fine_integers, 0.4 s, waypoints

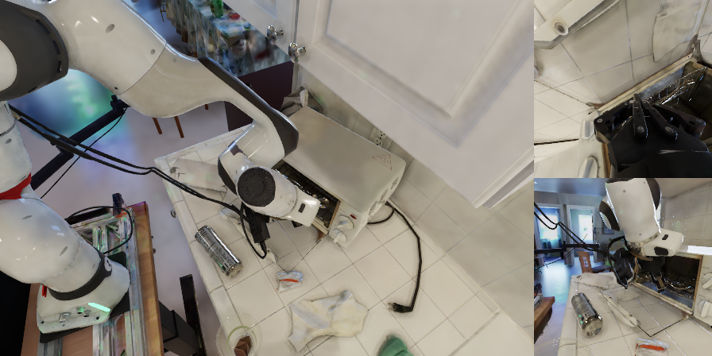R 566 -14 70, 43 27 -86, 5 95 32, 0. Camera 327 -380 755, 23 57 -79, 93 -37 0
56593,-1351,7036,1656,26666,4283,11

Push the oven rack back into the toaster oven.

58643,-1039,6387,1263,26443,4154,4
